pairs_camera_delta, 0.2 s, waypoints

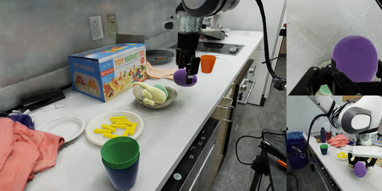R 154 -61 701, 1 89 45, 23 43 -87, 61. Camera 361, -4 -89 -45

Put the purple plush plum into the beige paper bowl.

position x=-6 y=-17 z=-9 rotation rx=+1.0 ry=-11.1 rz=-6.8 grip=-40
